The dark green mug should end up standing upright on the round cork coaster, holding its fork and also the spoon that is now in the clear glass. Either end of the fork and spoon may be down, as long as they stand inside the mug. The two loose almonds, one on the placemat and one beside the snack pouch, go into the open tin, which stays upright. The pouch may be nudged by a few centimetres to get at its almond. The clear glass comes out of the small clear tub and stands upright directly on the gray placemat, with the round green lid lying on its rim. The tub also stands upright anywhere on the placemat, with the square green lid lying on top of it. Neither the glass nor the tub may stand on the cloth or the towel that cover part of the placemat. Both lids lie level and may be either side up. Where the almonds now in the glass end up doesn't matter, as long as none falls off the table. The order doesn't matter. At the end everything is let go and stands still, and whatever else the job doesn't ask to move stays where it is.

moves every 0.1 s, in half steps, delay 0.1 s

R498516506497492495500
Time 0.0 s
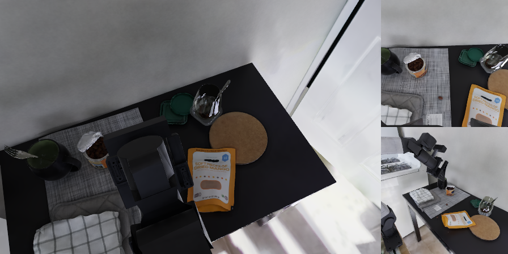C562 R486637290473567570593499537073

R495530509492484491500
R490554515486470483493
R485576521480460478493
R486590522477456475492
R488590521477452475500
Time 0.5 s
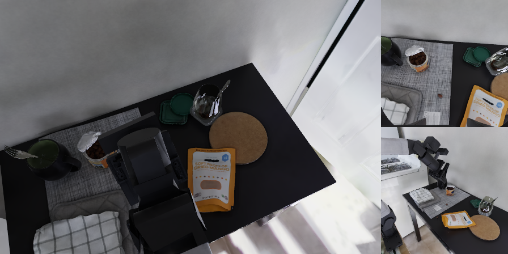C562 R484645293470574561586494550064

R486586520478450473491
R484584518479448475500
R484584518479448475492
R484586516478448476500
R484586518478448476492
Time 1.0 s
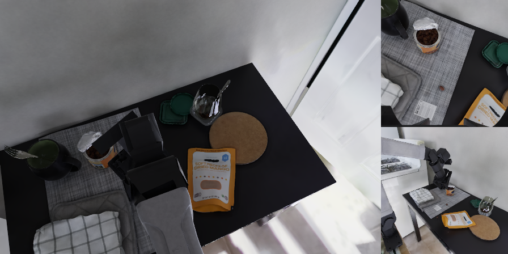C562 R482660298469586540567490574046

R486586517478450476500
R487586518479450475492
R486586517479450475500
R487564510486460483500
R486560507487464484496
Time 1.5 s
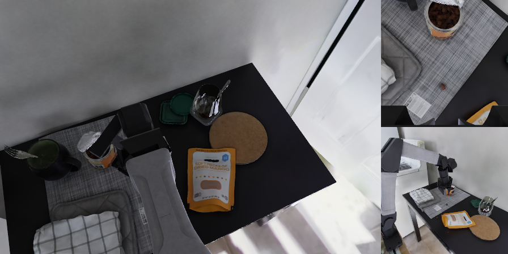C562 R480674302474594521544492590036

R490556505486466486500
R489560507484468484500
R496556499486474486500
R496550499488478487500
R496544499489480488500
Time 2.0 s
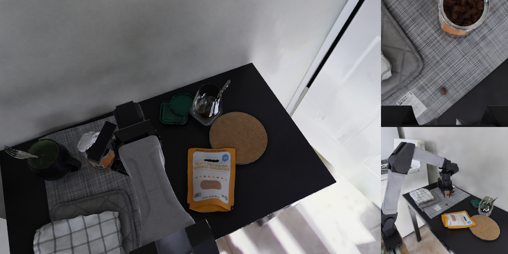C562 R479679304477596513530495595030

R497542500489482488500
R498546496489482488500
R500546494489484488500
R500544494489484488500
R501544496488484487500
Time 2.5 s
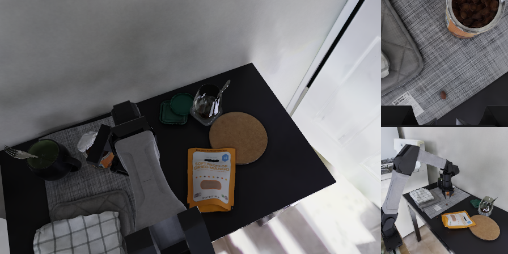C562 R478683306479598507521497598030

R501538496489486488500
R502534494492490491500
R503528490494492492500
R503528490492494494500
R503528490492496494500
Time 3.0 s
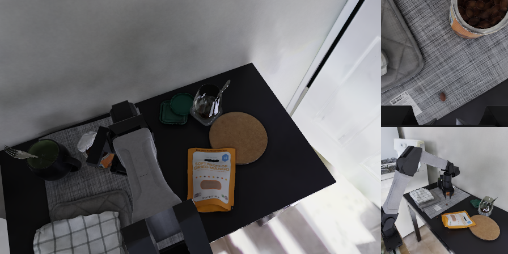C562 R477684306481598505517498598030

R503528490492496494500
R503524490492496494500
R502516491495498496500
R501506496
hold
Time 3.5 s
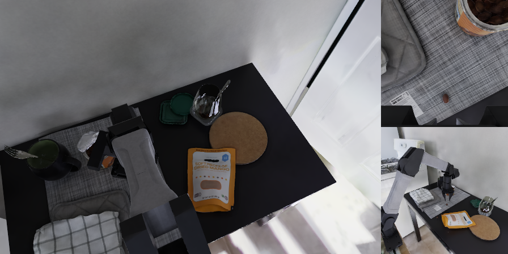C562 R478688305483599502516501599030

hold
R498514499500496500500
R494526498500490500500
R493540496500486500500
R495552488496486499500
R499554483493488496500
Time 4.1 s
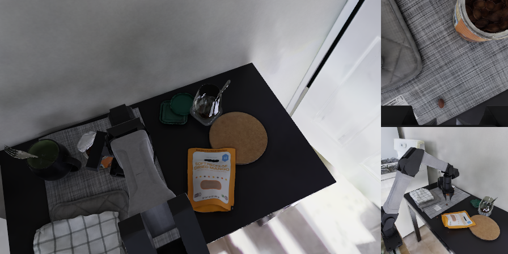C562 R476690307482598505510497599030

R501546483493490496500
R502536486494494498500
R502532486496496499500
R503532487
R504532483493498499500
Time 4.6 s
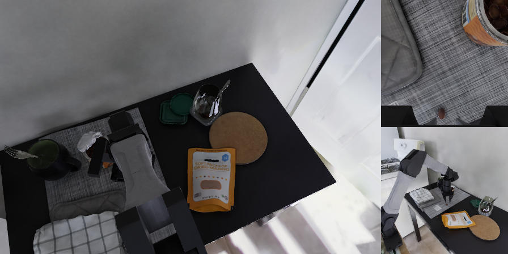C562 R475695307482598504506497600030

R504534483493498499500
R503534484494500498500
R504528485
R504522483494500498500
R506518484
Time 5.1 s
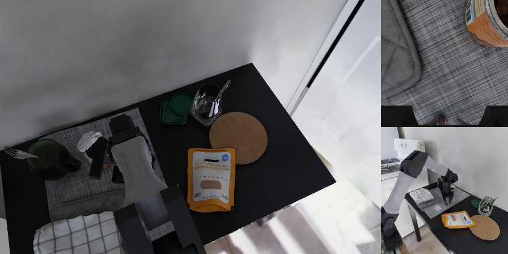C562 R475698307483598503505498600030

R506516484
R507514485496500499495
R507514485496500499495
R505510488496500499495
R501504496497500500495
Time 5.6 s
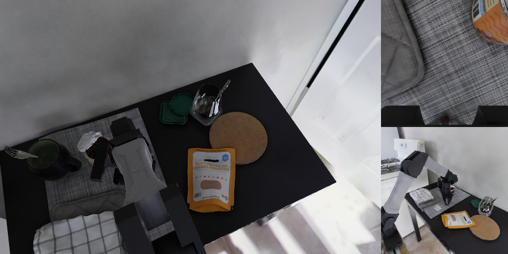C562 R475700305483599502505499600023

R500502497499500502495
R501502498499500502495
R502502501500502500495
R502502501500502500495
R502502501500502500495
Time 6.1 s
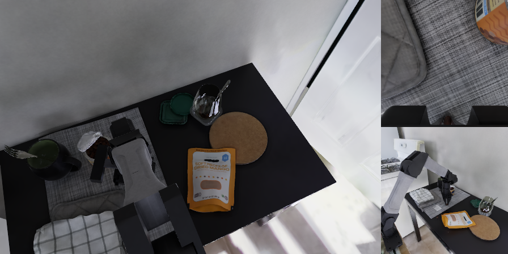C562 R475700305484599501505500600011

R502502501500502500495
R502502501500502500495
R502502501500500500495
R502502501500500500495
R500502500500500500495
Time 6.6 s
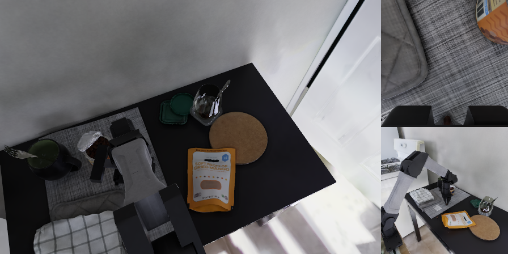C562 R475700305484599501505500600009

R499502502500500500509
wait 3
R498486506503500503500
R495470509509500505500
R491436516516500509500
R488402521522500511500
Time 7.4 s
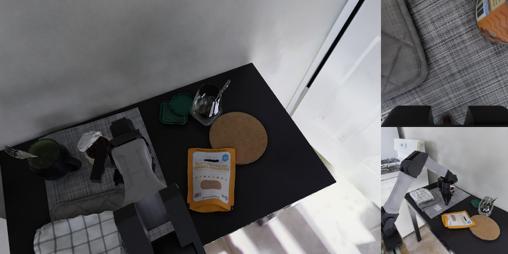C562 R475700305483599501505500600010

R477380527527506515500
R467368530528514516500
R449384535526526519500
R431402541522534521500
R417414542519540524500
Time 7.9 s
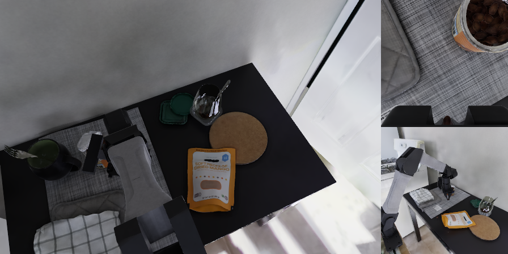C562 R470688310477596514514489598010

R414422543516546524500
R420440539512548523500
R423456535509550521500
R425462533507550519500
R423458535508550522500
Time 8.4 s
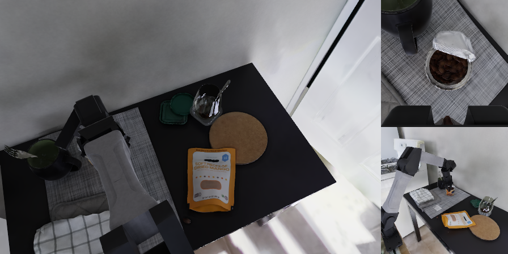C562 R454681318471591529540484590010

R422454536509550523500
R426456535510548522500
R445462524507538516500
R463484516505528512500
R477498512504522508500
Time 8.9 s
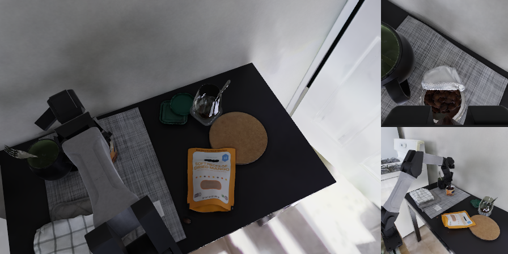C562 R442679323470587539560485579010

R483506511504516508500
R486508504502512504500
R490502497500508503500
R495508490497506500500
R496512489
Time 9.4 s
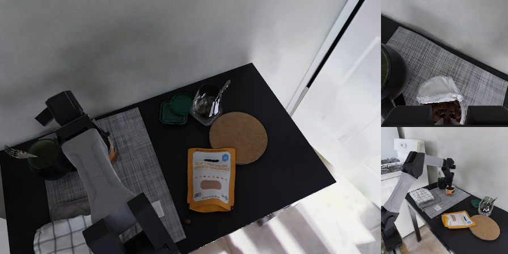C562 R440681326469584545566485573010

R499518489
R499520489
R499518489
R499514489
R499506489
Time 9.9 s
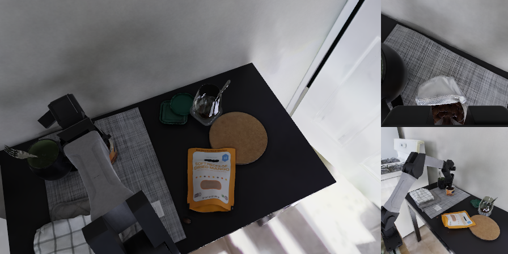C562 R440685326470584544567485573010

R498502490
R498498490498502499514
R498498490498502499513
R498498490498502499506
R498498490
